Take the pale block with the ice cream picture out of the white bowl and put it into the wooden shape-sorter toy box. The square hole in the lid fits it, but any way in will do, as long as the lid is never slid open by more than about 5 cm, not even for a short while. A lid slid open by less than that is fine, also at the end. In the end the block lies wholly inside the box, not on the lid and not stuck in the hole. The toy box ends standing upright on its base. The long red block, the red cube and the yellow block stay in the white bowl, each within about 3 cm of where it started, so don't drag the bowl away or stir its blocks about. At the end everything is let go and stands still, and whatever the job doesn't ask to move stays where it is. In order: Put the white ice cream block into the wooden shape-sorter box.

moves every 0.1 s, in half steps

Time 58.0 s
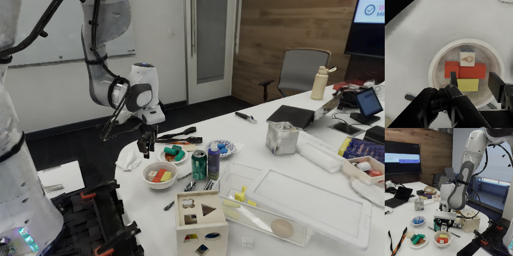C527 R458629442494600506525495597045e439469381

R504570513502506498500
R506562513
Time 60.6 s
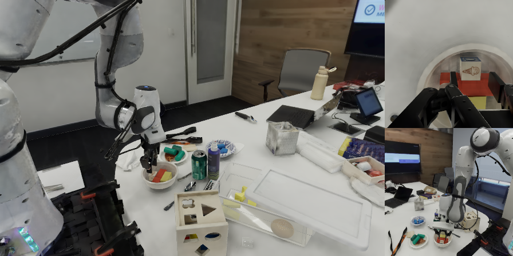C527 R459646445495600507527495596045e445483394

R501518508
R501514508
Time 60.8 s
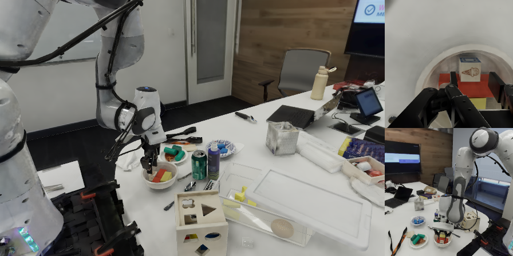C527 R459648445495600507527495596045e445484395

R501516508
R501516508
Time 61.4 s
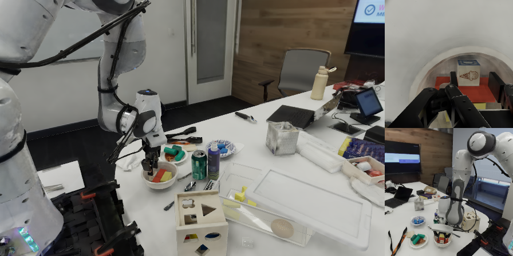C527 R459651446495600507526495596045e446487397

R498518502
R498518502
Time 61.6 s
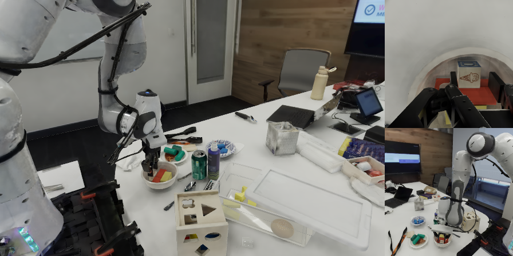C527 R459652446495600507526495596045e446488397

R498516502
R498516500
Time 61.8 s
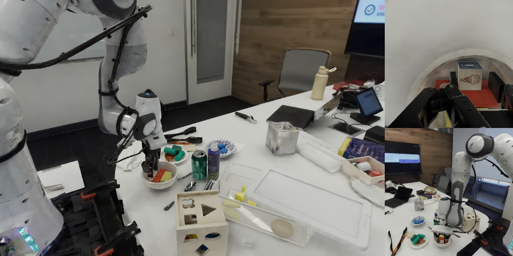C527 R459653446495600507526495596045e446489398

R498516500
R498514500
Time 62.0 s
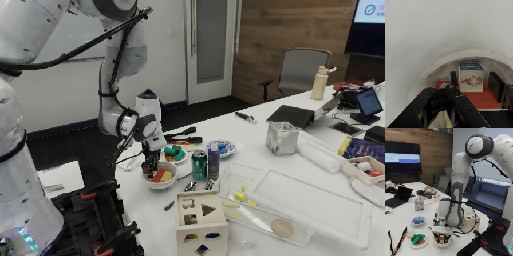C527 R459655446495600507526495596045e446490399

R498512500
R498508500
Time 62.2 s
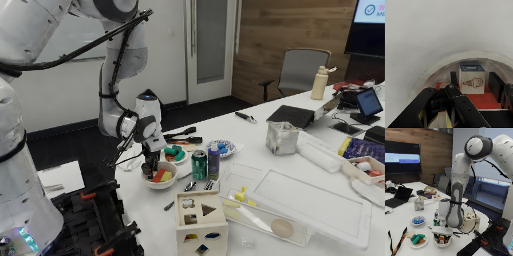C527 R458656446495600507526495596045e446491399

R500504500
hold
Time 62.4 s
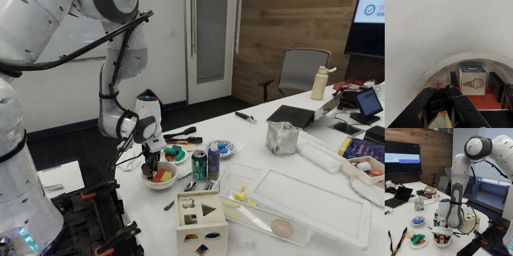C527 R458656446495600507526495596045e447491399

hold
hold
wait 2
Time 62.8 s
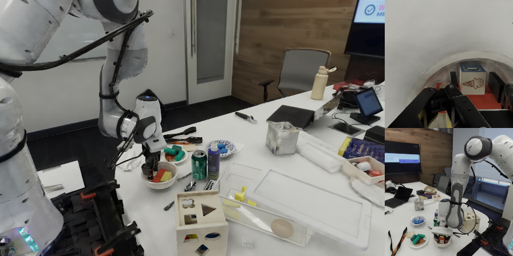C527 R459656446495600507526495596045e447491399

R498500500500500500460
R498500500500500500460
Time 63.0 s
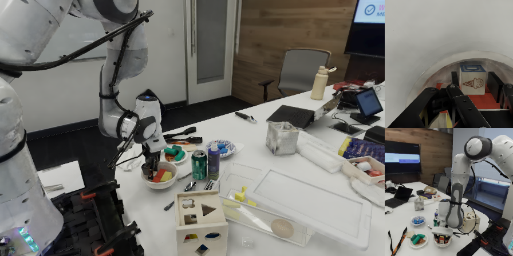C527 R459656446495600507526495596038e446491399

R498500500500500500460
R500500500500500500466
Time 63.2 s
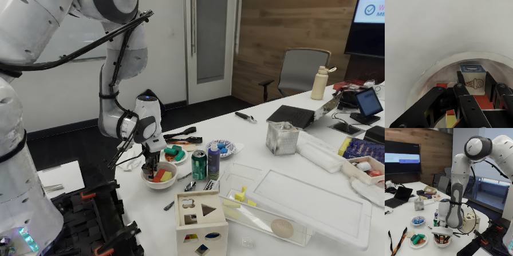C527 R458656446495600507526495596029e446491399

R500500500500500500471
R500500500500500500471
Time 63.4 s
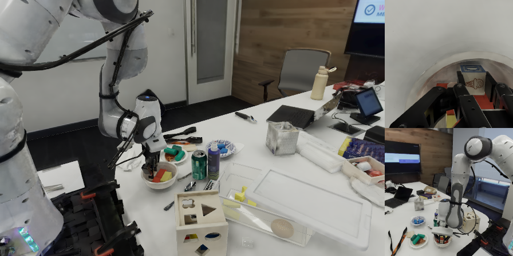C527 R458656446495600507526495596029e446491399

R500500500500500500471
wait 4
R497492496
R494484491
R494470491
R494454491
R494422491
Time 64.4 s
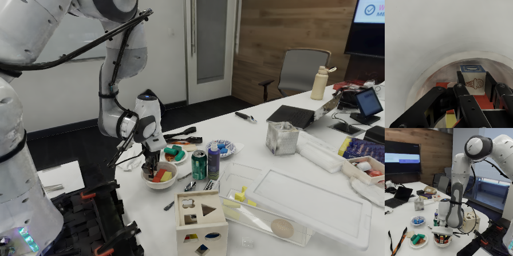C527 R459654447495600508526494596029e446490399

R494392491
R491358485496496503490
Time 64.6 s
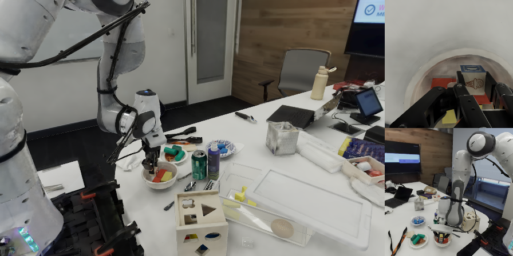C527 R459649448496600509526492596029e444486396

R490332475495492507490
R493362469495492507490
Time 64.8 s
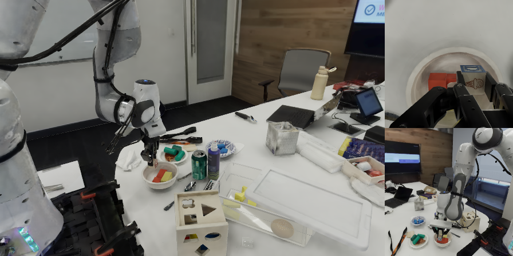C527 R459639449495599509525493596026e442479391

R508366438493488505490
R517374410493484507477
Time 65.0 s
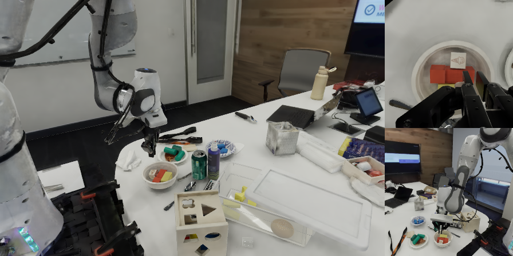C527 R460630447494599509524493597009e441472383

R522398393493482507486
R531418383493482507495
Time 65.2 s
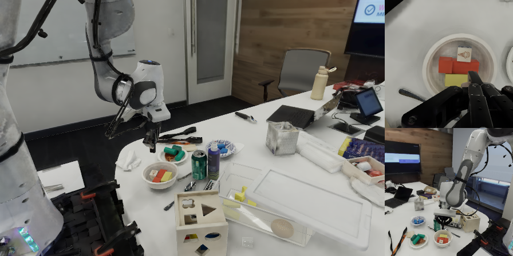C527 R462623442492599508520494598000e440467376

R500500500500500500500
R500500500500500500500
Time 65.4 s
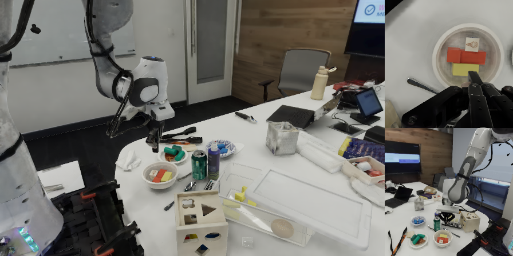C527 R465621439492599508520494598000e439465373

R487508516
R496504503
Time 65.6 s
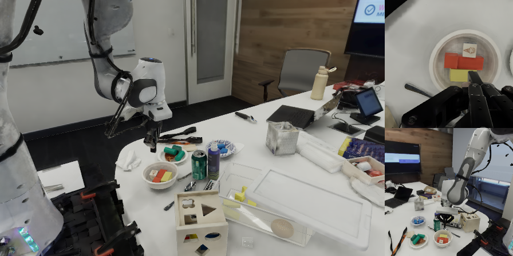C527 R463622440492599508520494598000e439466374

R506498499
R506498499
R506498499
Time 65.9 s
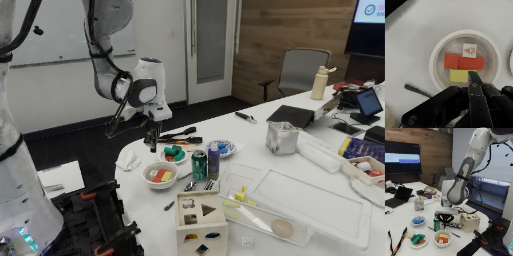C527 R463622440492599508520494598000e439466374

R498518511502502498540
R490538522506504497540
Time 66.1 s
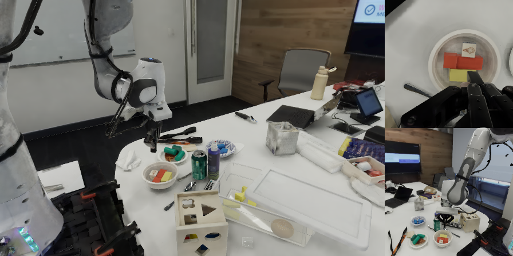C527 R463623441492599509521493598006e440466375

R488562524508506497540
R486582523508506497535
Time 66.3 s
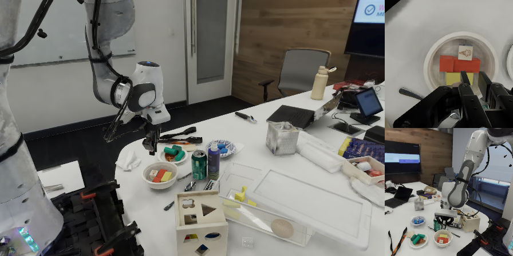C527 R462626442493599511522491597024e441469378

R491586516508506497526
R494582513505506495517
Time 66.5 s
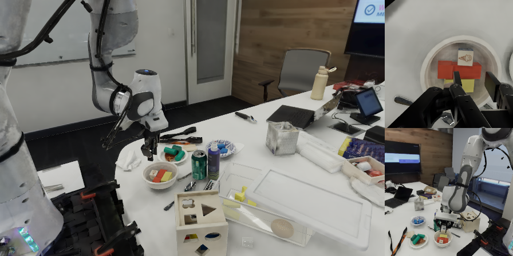C527 R460632443494599513524488596041e443473382

R498570511503504495509
R502546510
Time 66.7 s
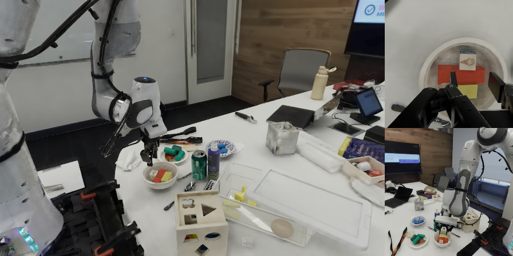C527 R460638444495599514525487596046e445477386

R502536510502502498500
R506528509504502497500
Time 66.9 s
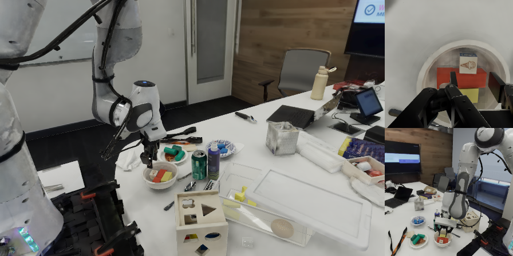C527 R460640444495599515525487596046e446479388

R505526505
R503526504502502498500
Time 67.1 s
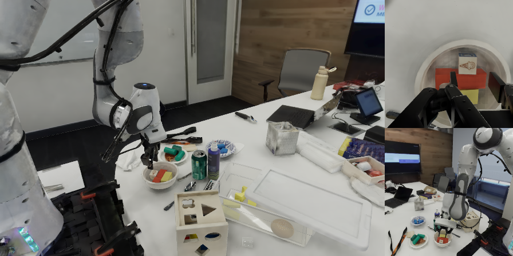C527 R460642445496599516526486595046e446480389

R501526504502502498500
R501524504
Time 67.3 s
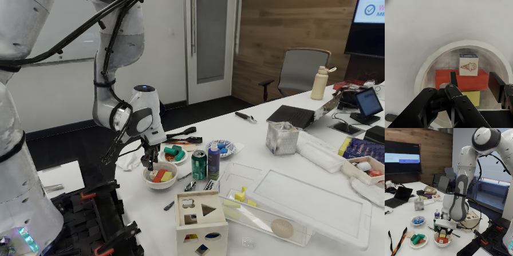C527 R460643445496599516526485595046e447482391

R501524504501502496500
R501520504
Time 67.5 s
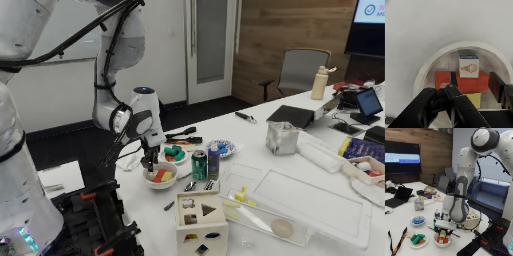C527 R460645445497599517527485595046e447483392

R500514502
R500508502
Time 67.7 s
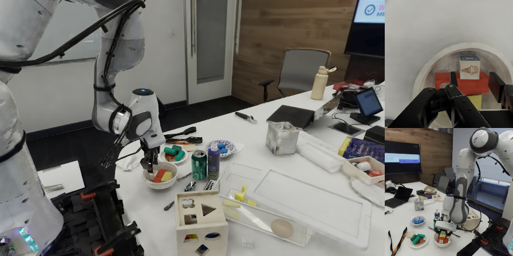C527 R460646445497598517527484595046e447484393

R504504501
R504502501
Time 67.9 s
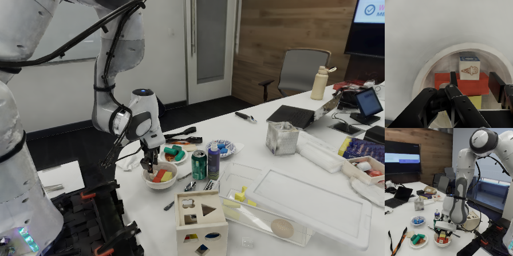C527 R460646445497598517527484595046e447484393

R504502499
hold
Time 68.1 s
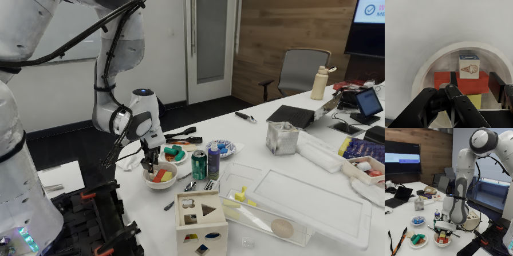C527 R460646445498599517527484595046e447484393

hold
hold
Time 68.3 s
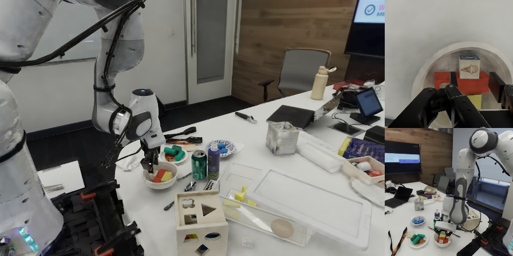C527 R460646445498599517527484595046e446484394

hold
hold
